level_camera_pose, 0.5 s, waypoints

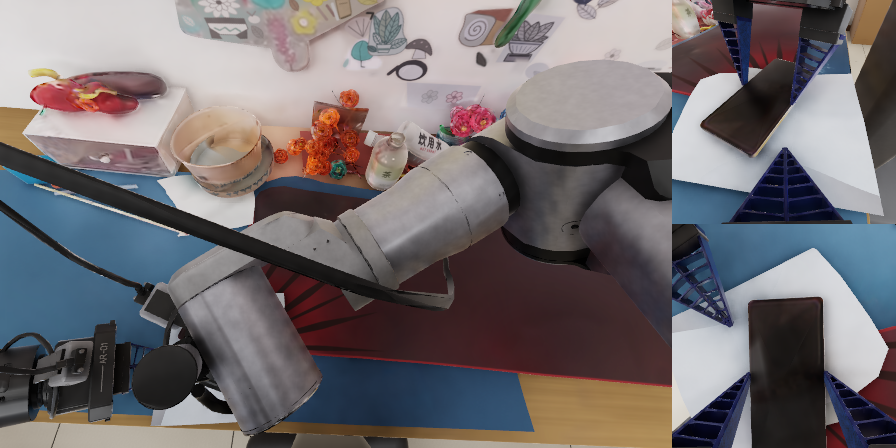R -136 524 64, -34 93 12, 34 1 94, 75. L -214 539 26, 89 42 19, 21 1 -98, 0. Camera 553, 4 90 43, 100 -4 0
R466631266466593512534501594075 L447635256589542519521501402000

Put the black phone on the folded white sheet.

R466632266466593512535501594035
